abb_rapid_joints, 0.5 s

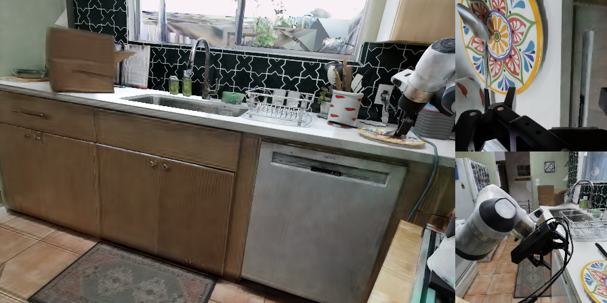R joints -28 -31 -36 -159 -84 163 -10, 255 -400 93, 23 -61 -76, -25 71 -65, 89. Camera 124 737 256, 60 -74 -32, -75 -65 10
MoveAbsJ [-28.2,-30.7,-36.2,-159.3,-84.4,163.0,-10.4], vmax, fine, tool0;
g_MoveTo 88.6;

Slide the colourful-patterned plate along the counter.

MoveAbsJ [-27.7,-22.0,-40.0,-152.5,-105.3,170.2,7.5], vmax, fine, tool0;
